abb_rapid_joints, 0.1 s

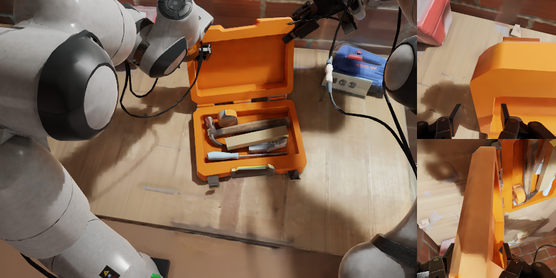R joints -9 46 17 -69 38 99 88, 688 -59 220, -22 74 -64, -96 -4 28, 64. L joints -27 5 20 -137 28 163 -46, 595 217 178, 42 12 -90, 24 -97 -1, 56. Camera -107 -6 915, 51 14 -85, 15 -99 -8
T_ROB_R: MoveAbsJ [-9.5,46.1,17.3,-69.3,37.5,99.0,88.0], vmax, fine, tool0;
T_ROB_R: g_MoveTo 64.3;
T_ROB_L: MoveAbsJ [-26.7,4.7,20.4,-136.6,27.6,162.9,-45.8], vmax, fine, tool0;
T_ROB_L: g_MoveTo 56.1;

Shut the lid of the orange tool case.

T_ROB_R: g_MoveTo 64.7;
T_ROB_L: MoveAbsJ [-27.1,5.7,20.1,-136.1,26.7,163.4,-45.9], vmax, fine, tool0;
T_ROB_L: g_MoveTo 56.2;
